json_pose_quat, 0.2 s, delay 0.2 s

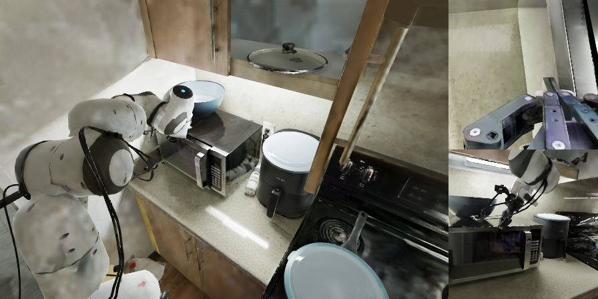R 625 323 267, 23 40 -89, 96 -24 14, 0. Camera -5 -322 883, 68 42 -61, 53 -85 0
{"arm": {"position": [0.625, 0.323, 0.267], "rotation": [0.086, -0.758, -0.609, -0.218], "gripper": 0.000}}

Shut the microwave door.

{"arm": {"position": [0.640, 0.324, 0.266], "rotation": [0.089, -0.751, -0.615, -0.224]}}
